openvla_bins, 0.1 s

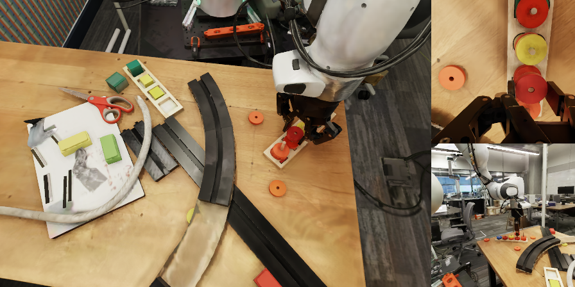R 175 -23 548, 0 46 89, 67 66 -34, 36. Camera 535, 0 -45 -89

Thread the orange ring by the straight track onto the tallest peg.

128 129 129 128 128 128 0
